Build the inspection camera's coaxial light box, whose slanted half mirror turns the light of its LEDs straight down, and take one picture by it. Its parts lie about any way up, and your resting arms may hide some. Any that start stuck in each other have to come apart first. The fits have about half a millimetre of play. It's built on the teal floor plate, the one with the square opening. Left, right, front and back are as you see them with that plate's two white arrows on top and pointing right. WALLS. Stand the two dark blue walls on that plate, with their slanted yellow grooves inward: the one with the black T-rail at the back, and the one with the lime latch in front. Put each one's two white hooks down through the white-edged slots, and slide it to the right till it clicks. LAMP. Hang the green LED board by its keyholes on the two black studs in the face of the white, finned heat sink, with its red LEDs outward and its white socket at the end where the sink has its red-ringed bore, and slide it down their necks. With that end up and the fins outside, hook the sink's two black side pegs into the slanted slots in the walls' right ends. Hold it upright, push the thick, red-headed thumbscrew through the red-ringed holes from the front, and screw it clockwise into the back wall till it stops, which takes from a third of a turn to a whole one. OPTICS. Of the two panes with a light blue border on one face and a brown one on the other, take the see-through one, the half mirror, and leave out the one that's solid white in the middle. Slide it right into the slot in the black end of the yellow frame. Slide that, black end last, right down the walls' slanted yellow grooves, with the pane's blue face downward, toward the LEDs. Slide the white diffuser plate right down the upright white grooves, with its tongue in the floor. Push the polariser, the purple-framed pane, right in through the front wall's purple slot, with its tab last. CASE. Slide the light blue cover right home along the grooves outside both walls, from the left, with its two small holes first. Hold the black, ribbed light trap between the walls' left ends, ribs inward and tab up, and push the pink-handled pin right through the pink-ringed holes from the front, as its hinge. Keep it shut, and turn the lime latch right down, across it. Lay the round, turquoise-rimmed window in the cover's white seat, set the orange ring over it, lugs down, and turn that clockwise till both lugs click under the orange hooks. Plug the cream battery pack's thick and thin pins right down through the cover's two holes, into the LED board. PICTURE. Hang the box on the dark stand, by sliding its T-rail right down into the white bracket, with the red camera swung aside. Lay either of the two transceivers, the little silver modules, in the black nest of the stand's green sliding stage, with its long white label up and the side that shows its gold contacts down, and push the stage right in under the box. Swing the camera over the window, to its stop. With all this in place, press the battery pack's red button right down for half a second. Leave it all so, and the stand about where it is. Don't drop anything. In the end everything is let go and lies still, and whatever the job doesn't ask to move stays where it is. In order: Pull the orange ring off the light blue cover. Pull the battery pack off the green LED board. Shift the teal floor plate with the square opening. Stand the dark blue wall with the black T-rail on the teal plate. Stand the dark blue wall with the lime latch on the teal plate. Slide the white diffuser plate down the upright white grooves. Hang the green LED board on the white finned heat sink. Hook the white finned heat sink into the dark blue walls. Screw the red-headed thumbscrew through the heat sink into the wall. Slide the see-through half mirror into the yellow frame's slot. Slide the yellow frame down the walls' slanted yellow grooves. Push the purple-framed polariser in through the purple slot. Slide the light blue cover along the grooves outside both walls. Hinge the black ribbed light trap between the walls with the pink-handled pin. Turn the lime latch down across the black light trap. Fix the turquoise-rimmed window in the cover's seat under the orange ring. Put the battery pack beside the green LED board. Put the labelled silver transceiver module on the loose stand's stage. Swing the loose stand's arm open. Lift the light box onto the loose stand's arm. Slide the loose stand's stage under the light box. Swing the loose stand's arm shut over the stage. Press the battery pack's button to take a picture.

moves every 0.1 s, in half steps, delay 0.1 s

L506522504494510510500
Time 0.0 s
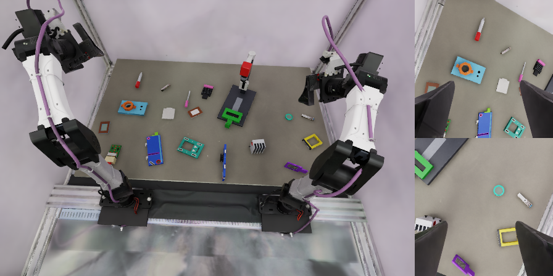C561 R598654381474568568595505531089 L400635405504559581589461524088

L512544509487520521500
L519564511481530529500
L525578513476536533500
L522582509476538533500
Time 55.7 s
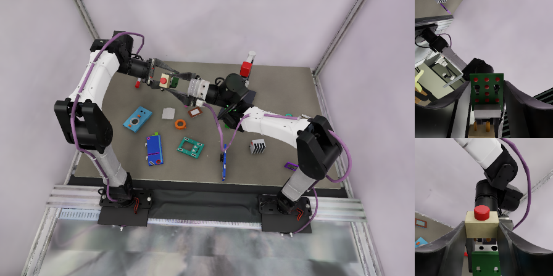C561 R470622366404472508526432569038 L476639383591541505527432568044

R508474496
R506478496
R502490498
hold
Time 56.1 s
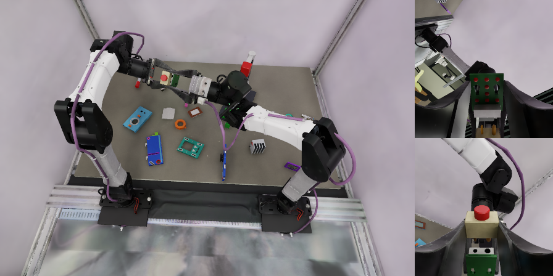C561 R471617365405471508527431568038 L476639383591541505527432568044

R496512502
R496510502
R496508502
R496508502
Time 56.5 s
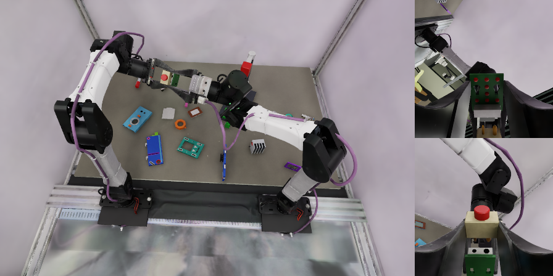C561 R471618365404472509526432568038 L476639383591541505527432568044

R496508502
R496506502
R496506502
R496506502
R496506502
R516508495 L482524503514498507490
R534508490498500498490 L464548506527496517490
R546520504494506494490 L448570508537492526490
R555528519490510490490 L435574513548488534490
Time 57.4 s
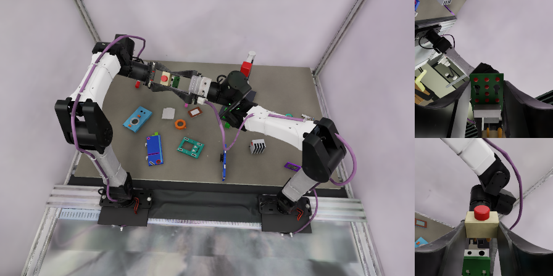C561 R472620365404473509525432569038 L475646382590544505530432567044

R549518520490508492490 L441546517545488530490
R546534536483514489490 L443540519548490532490
R544556546477516485490 L443544521546490532490
R542566550475518483490 L443552519540490532490
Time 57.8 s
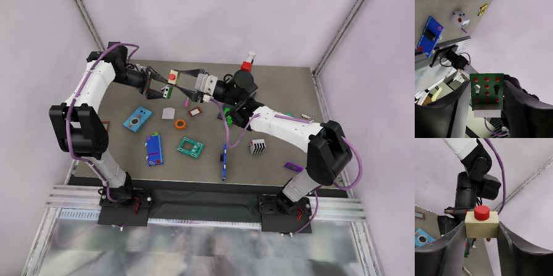C561 R478623371404478517527434570038 L468654382583553516537425554044

R551570558471522481490 L435556519540488534490
R555572559471524481490 L433554523542488536490
R555574555471522481490 L433552521540490536490
R559576555469524481490 L435552519540492538490
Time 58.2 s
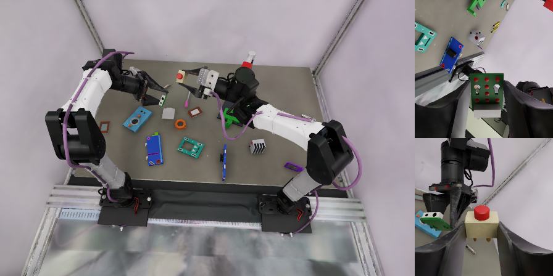C561 R483630379405487528530439573038 L461662382577559524544423547044

R563580553469524481490 L437552519540492540490
R560580547469524481490 L443552515538494538490
R566582545467524482490 L464548508538500538490
R570584543467524482490 L486542503538508536490
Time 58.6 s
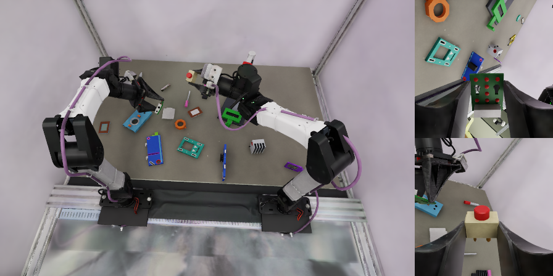C561 R490638387408498540534445576038 L456671380569565531554425537044

R568582539469522483490 L500536500536512534490
R572584535467524484490 L518534495533518530490
R574586531467524484490 L526534491533522528490
R571586527467522484490 L526532493533520526490
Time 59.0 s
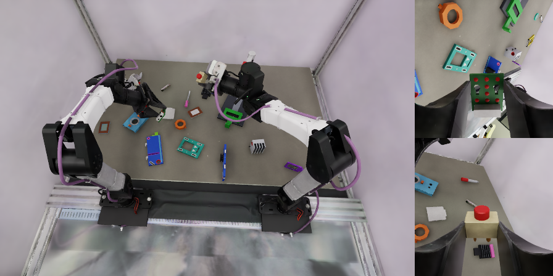C561 R499647394414510550539451578038 L460677376565569531565428523044

R577588522465524484490 L525530489533520526490
R579590520465524484490 L526528491535520526490
R577586514465522486490 L522524493535520524490
R581588510465522486490 L522526491535520524490
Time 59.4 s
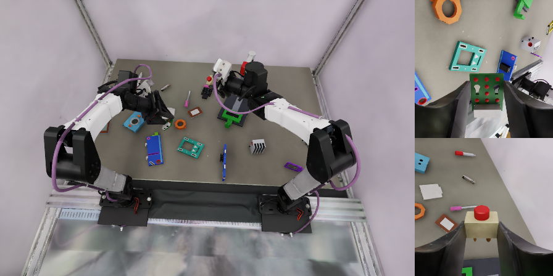C561 R509656398422523558545457578038 L467683370564572528574432505044

R582590506463522486490 L522528491535520524490
R578590502465522486490 L520528493535518522490
R582590496463522486490 L520526491535520520490
R584592492463522486490 L518526493537520520490
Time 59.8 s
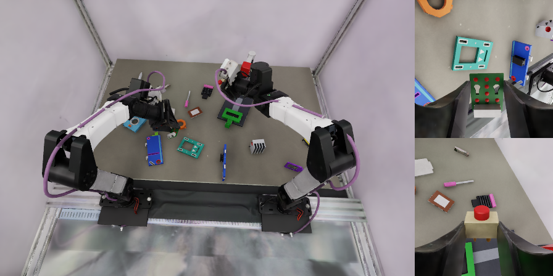C561 R520664401431535563551463577038 L472688364562574525578439488044

R580588490463522486490 L516522497537518518490
R583590484461522486490 L518522493539520518490
R585590478461522486490 L518522493539520516490
R581584476463522488490 L516520497539518514490
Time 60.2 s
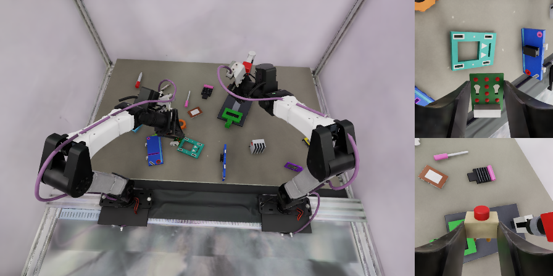C561 R531672402441549564557469576038 L476693357561576523579446470044

R585582472463522488490 L516522495539518514490
R584584466461522488490 L514522495541518514490
R578580462461520490490 L514518497539518514490
R582582456459522490490 L508522498537516518490
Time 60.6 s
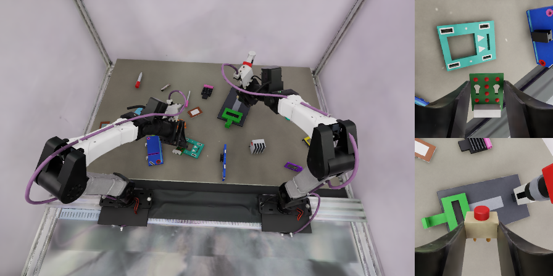C561 R542679400452560564564475572038 L479698350560577522576455453044

R582580450459522490490 L504526502537514522490
R576574448462520492490 L500528504533512522490
R577574442459522490490 L492530504531510527490
R577574436457522490490 L486528509531510529490
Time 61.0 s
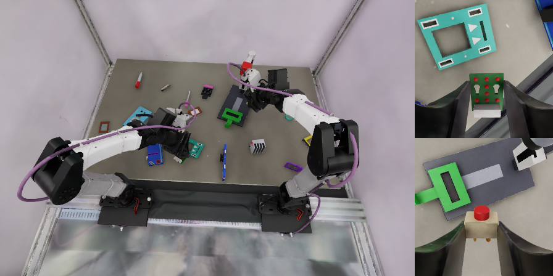C561 R553686397462571559570480568038 L480704344554581521573467440044

R571570437460520492490 L486526511529508529490
R573568428458522492490 L482532507529508531490
R574566422458522492490 L476536507530508533490
R567560425460520494490 L474536507526506533490
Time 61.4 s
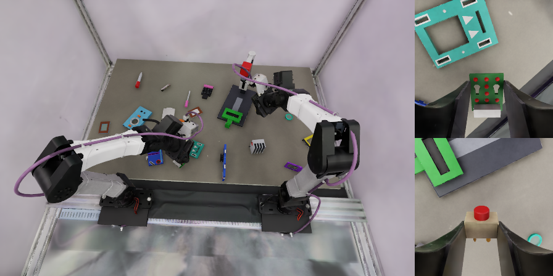C561 R563692391472581552576485563038 L480707341547585523569481430044

R566560417458520494490 L477532513521502525490
R566558409454522494490 L481524523519498519490
R558554411458520496490 L483518523517494513490
R560552403454520496490 L489518525516494509490
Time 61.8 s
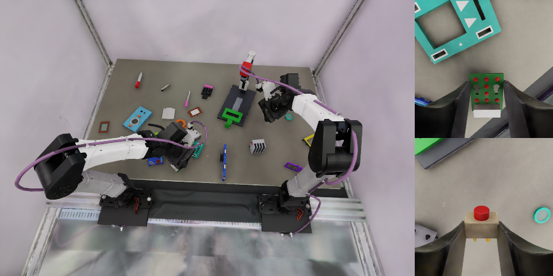C561 R573697384481589542581490557038 L477712339540588524566491426044

R557550397454520496490 L493520526514492505490
R549548402456520498490 L497520528514492503490
R540558410460516500490 L497520528514492503490
R528564419464514500490 L499518528514492501490
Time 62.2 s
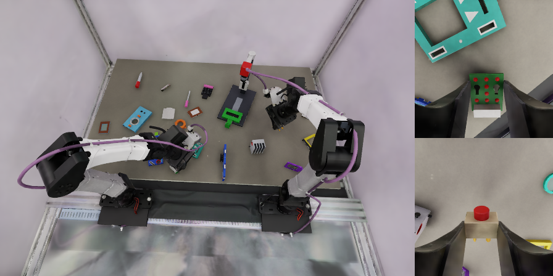C561 R581700376487594531586495551038 L476715339538589525566493425044

R521566427468510502490 L501516528514492501490
R513552439474508503490 L501512528514492501490
R508542454482506505490 L501506528514492501490
R502540464488506505490 L501504528512492501490
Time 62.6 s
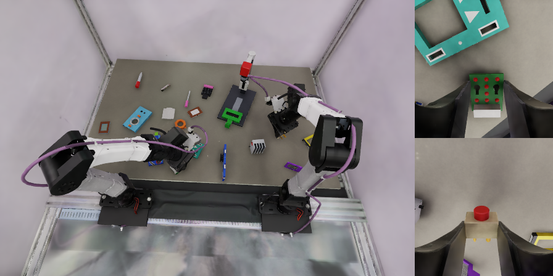C561 R584707370489597523588498548038 L477716339538589526566493425044

R500534468488504505490 L497504524512492501490
R499536472490504504490 L497504524510492502490
R499532478492504504490 L495504520510492504490
R499534478494504504490 L495504514506494504490
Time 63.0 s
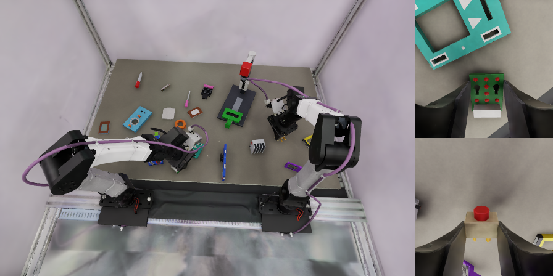C561 R584710369490597521588499548038 L477716341538588529567495426044

R499536476492504504490 L494504508504496504490
R499536476492504504490 L494502504
R499536476492504504490 L494502502
R499530476492504506490 L494502500
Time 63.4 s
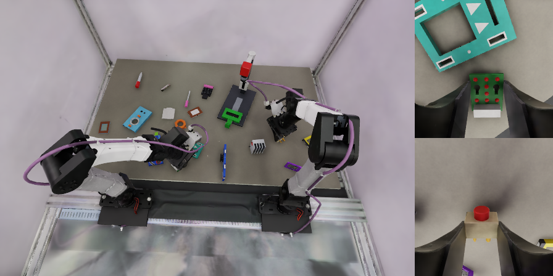C561 R584713369490597521588499548038 L477717342537587531568497427044

R499524476492504506490 L496502500
R499518476492504506490 L496502498
R499516474492504506490 L496502498
R499516474492504506490 L496502498
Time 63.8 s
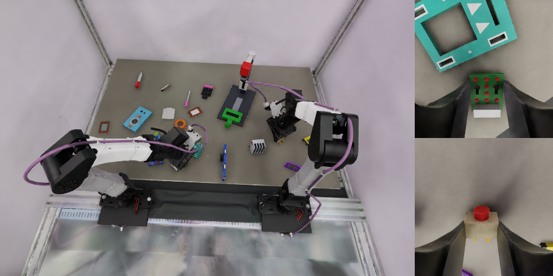C561 R584714369490597521588499548038 L477717342537587532568498427044

R497514476492502506490 L496502498
R493508484496502504490 L496502498
R493506486 L496502498
R493508486 L496502498
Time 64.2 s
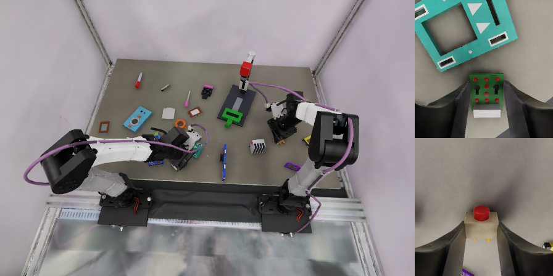C561 R585715368489597520588500547038 L477717342537587532568498427044

R493506486 L496502498
R493506486494500502490 L496502498
R493506486494500502490
R493506486494500502490 L498502498
R495506486494500502490 L498502496
R495506486494500502490 L498502498
R495506486 L498502498
R495506486
R495506486494500502520 L498502498498500500520
R495506486494500502520 L498502498498500500520
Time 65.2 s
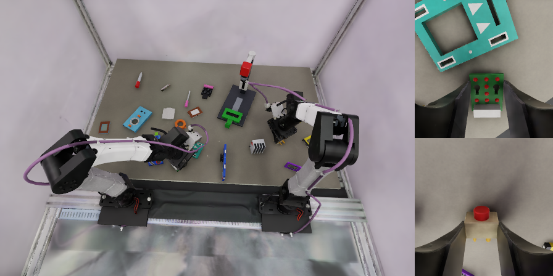C561 R584716367489597519588501547047 L477717342537587532568498427053

R495506488494500502518 L498502498498500500518
R498496502 L498502498
R498496502
R500496504
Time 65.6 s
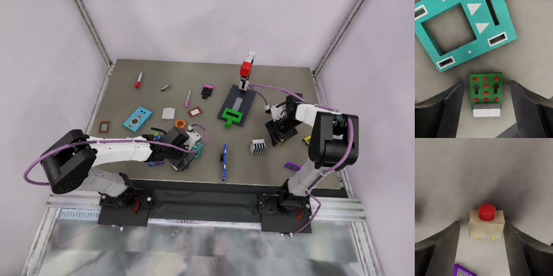C561 R584716366488598518588502547056 L477717342537587532568498427062

R500496502 L498502498
R498496504 L498502498
R498496504
R500496504
R500496504
R498496504
R498496504
R500496502
R500496504
R500496504
R498496504
R500496504
R500496504
R500496504
R498476504 L498482498500500500526
R498456504 L498462498500500500526
R500436506 L498446500500502502519
R501418512 L504430508502504502500
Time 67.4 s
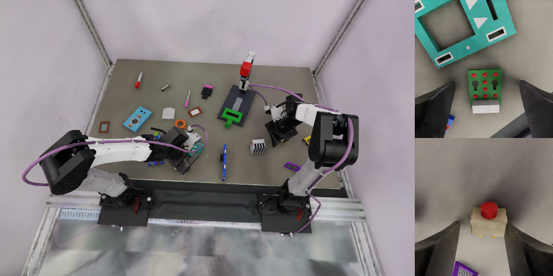C561 R584715363487598513588505547057 L474716340534590528568497426087

R503424524510500500500 L523420521506516498500
R503438524514500499500 L538418532510526494500
R501456522512500499500 L542426536510538494500
R503466520510500498500 L544438534508548496500
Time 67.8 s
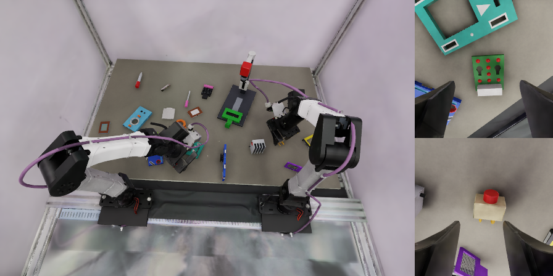C561 R584710364487598513588505547057 L474710341531592524563499422087

R503468524512500497500 L546446534506556498500
R505468526512500497500 L548448534506560498500
R505470526512500497500 L550446536506562494500
R503474522510500498500 L552444538508564490500
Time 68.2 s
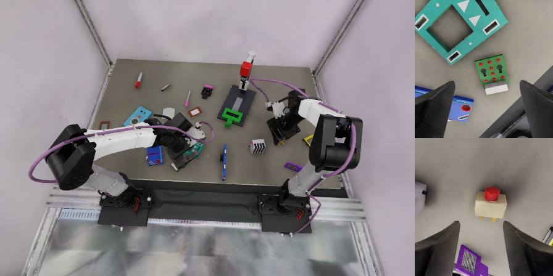C561 R584708365487598515588504547057 L476707344530595513543499410087

R503486512506500498500 L552448538507564488500
L552454538505564486500
R502504498 L552464536505564484500
R502504498 L552472536505564480500
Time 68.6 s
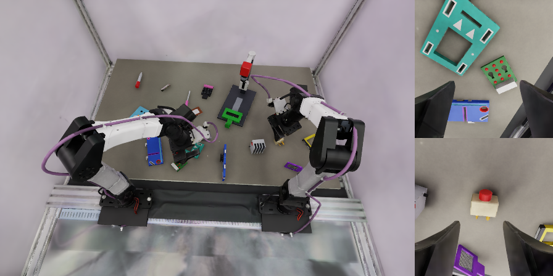C561 R584705367487597519588502547057 L479705348531595502518496402087

R502504498 L552478534507566478500
R502504498 L554478534507566474500
R502504498 L556478535509562472500
R502504498 L556476535509556470500
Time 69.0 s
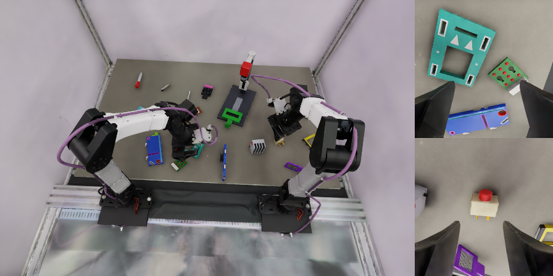C561 R584705367488597519588502547057 L481707350533594489492491401087

R500504498 L554474534509548472500
R500504498 L554472532509544472500
R500504498 L553472530509540472500
R500504498 L551474530509538470500
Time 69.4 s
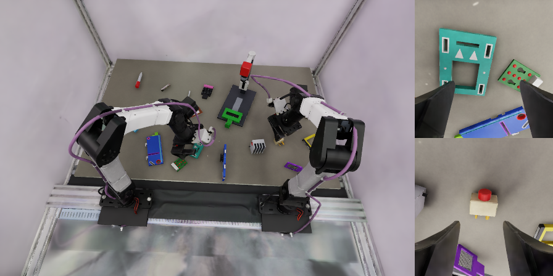C561 R584705367488598519588502547057 L484709353536591481471492405087

R500504498 L549474528509534472500
R500504498 L545472526509526474500
R500504498 L543468522509518478500
R500504498 L541464520509512480500
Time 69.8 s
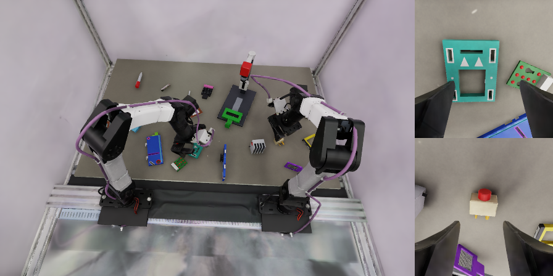C561 R584705367488598519588502547057 L485710354538590477462492408087

R500504498 L539464520509508482500
R500504498 L539464520509506482500
R498504498 L537466520509504482500
L533470518507504484500
